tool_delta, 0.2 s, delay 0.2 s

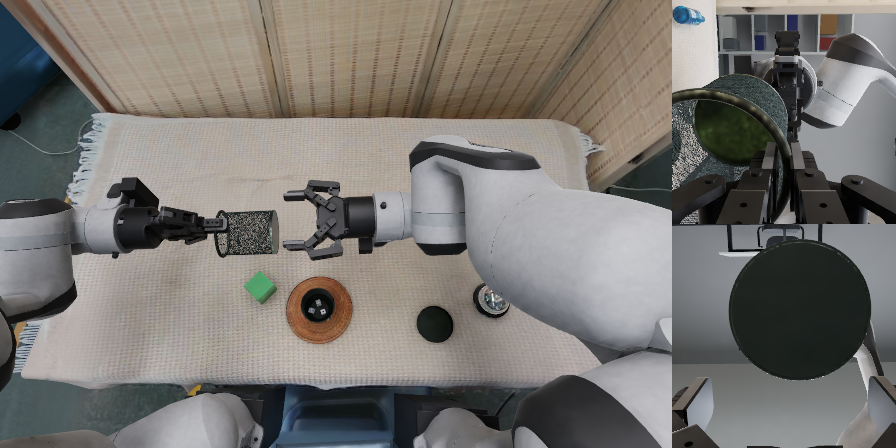R -94 596 248, -100 0 -4, 4 0 -100, 85. L -219 594 237, 100 3 4, 3 -100 0, 6. Camera 876, -1 93 37, 100 1 0

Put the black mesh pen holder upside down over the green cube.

R502504507500500500501 L500500500500500500494
